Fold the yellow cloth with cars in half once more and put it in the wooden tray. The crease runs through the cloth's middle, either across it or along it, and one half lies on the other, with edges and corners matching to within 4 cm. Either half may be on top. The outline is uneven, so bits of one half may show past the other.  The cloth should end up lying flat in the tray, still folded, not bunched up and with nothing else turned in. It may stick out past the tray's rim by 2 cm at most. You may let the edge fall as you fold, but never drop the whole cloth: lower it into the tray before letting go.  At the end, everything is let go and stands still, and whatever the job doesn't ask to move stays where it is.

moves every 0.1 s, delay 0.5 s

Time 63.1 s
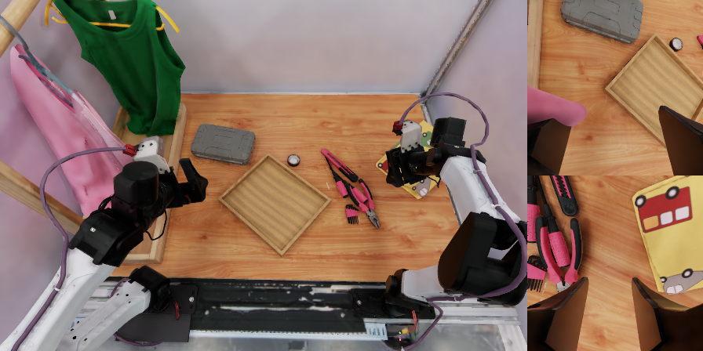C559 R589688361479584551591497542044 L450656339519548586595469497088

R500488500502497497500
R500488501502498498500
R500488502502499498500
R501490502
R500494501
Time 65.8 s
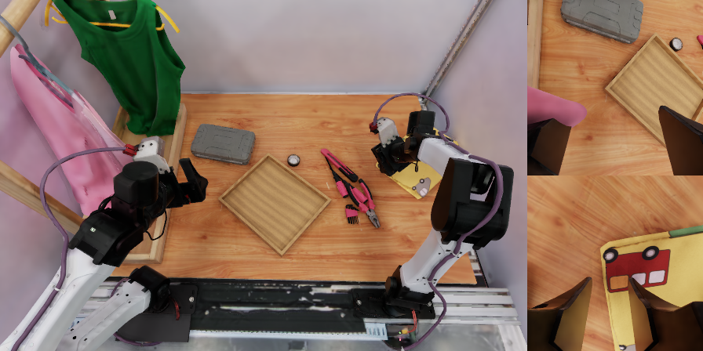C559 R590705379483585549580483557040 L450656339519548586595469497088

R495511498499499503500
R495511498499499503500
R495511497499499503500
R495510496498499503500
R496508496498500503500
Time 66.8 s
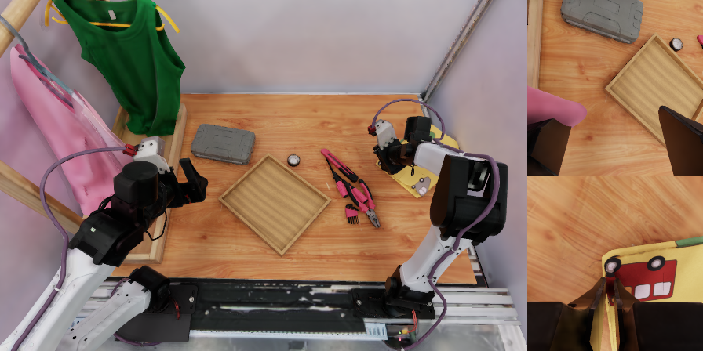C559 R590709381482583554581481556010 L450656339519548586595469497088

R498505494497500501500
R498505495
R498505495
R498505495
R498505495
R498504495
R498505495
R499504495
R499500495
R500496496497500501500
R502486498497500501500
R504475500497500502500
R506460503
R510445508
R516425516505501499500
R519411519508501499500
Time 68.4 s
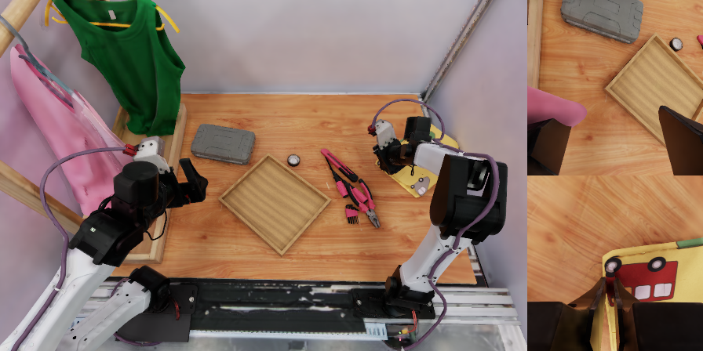C559 R589709382481582553581482556010 L450656339519548586595469497088

R521399518510501499500
R520392515511501499500
R518389509512500501500
R515390504512499502500
R513396498512499504500
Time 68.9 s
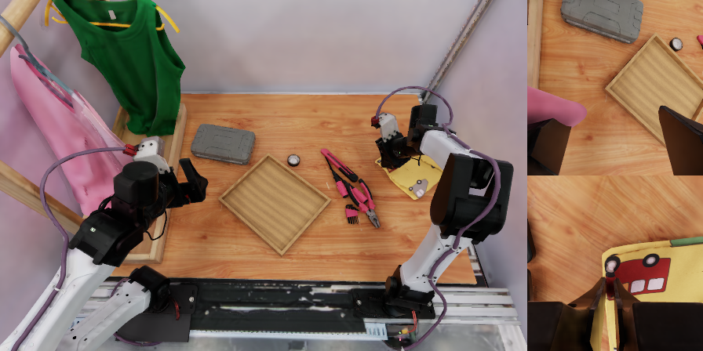C559 R588700381475586545581493558010 L450656339519548586595469497088

R511403495513499505500
R505413490513498506500
R501417488513498507500
R491420486514498507500
R484423486515498508500
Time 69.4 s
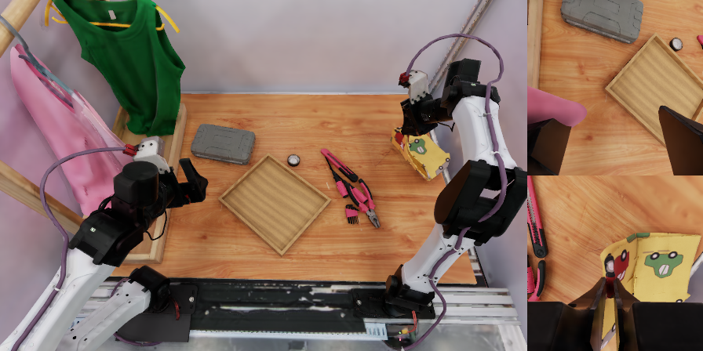C559 R594666388471579554583493555009 L450656339519548586595469497088

R471432481514498508500
R463437481514498508500
R451444480513497507500
R439441476515496505500
R426440472517495504500
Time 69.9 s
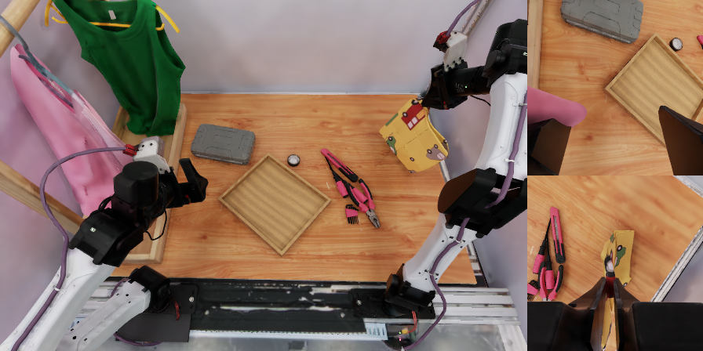C559 R594637386460567562583498555009 L450656339519548586595469497088

R421440473520495502500
R420447474520495502500
R422454477519496501500
R427462478517497501500
R430465478517498501500
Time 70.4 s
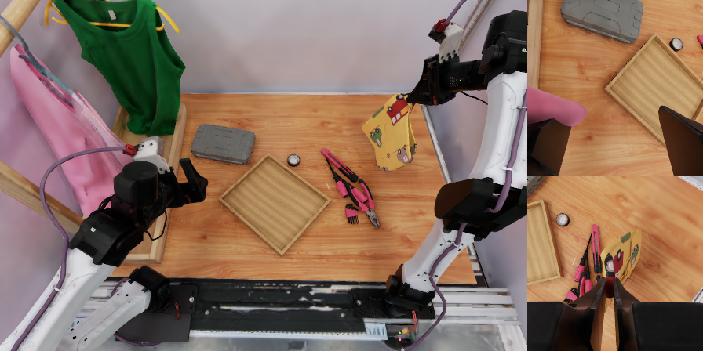C559 R578631381449563559581512557009 L450656339519548586595469497088

R434466475517499502500
R436464472519499503500
R440462469520500504500
R443460467520501505500
R447459464520503506500
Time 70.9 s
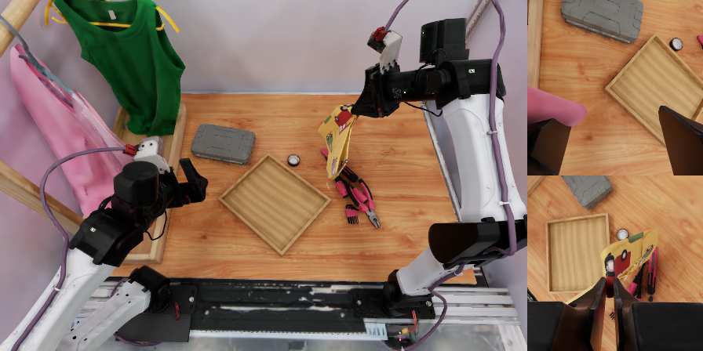C559 R538628366434559547568519571009 L450656339519548586595469497088

R450459462520504508500
R458460462519505509500
R464458465519506510500
R471455471518507512500
R475454476518508513500
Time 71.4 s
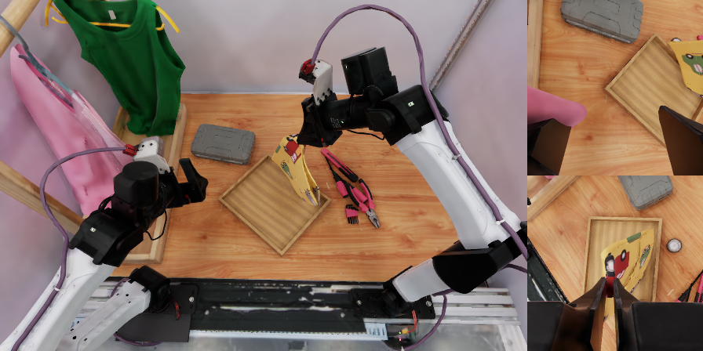C559 R511631348430561536558519580009 L450656339519548586595469497088

R482454483517509514500
R487454488516509514500
R493452496515509515500
R496451502514509515500
R501451509514509515500
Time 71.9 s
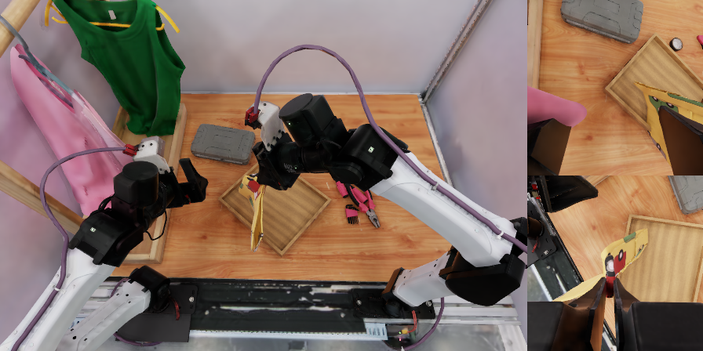C559 R490635325429563530550515586009 L450656339519548586595469497088

R503452513513509515500
R504452515513508515500
R504452515513507515500
R503452514513507515500
R503452514513507515500
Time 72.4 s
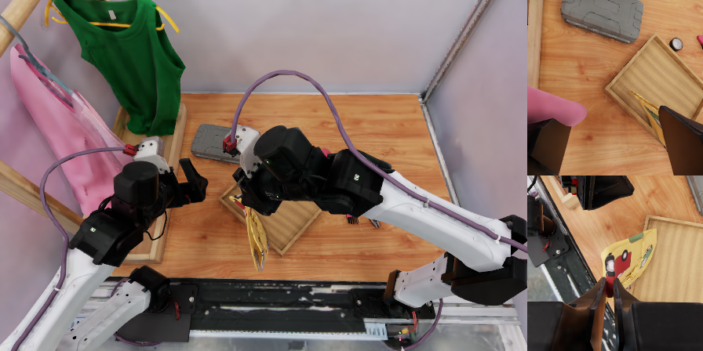C559 R484636315429563532549512586009 L450656339519548586595469497088

R503454513512506515500
R502460510510505513500
R500471508507503509500
R497485506504502505500
R495495504
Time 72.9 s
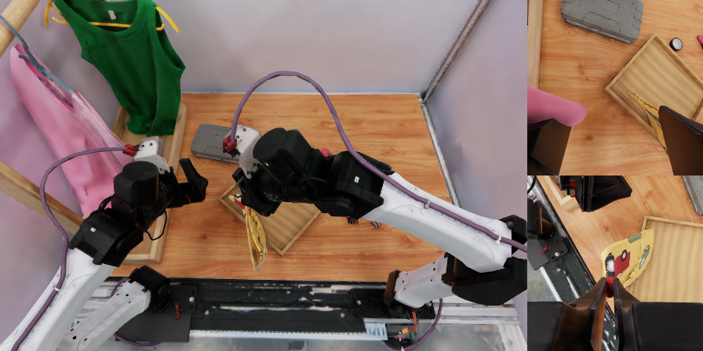C559 R484635315429562535551511585009 L450656339519548586595469497088

R496501502
R497503501
R497504500
R497505500
R497505500
